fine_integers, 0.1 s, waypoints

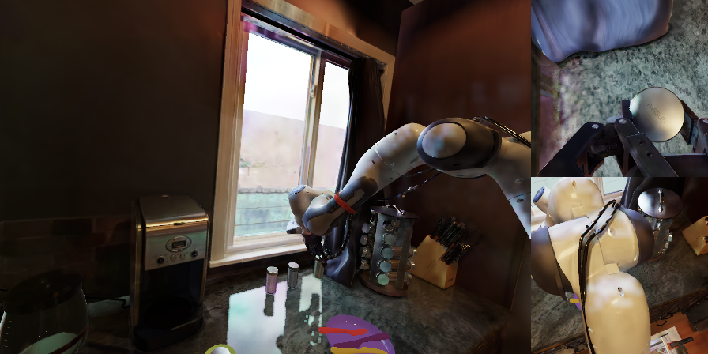R 639 -77 113, -1 -47 -88, -100 8 -3, 45. Camera 41 577 528, 86 -51 -10, -50 -86 8
63876,-7662,11267,18608,-20360,5048,4479

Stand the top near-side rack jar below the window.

66955,-7137,9267,18479,-20093,4883,505
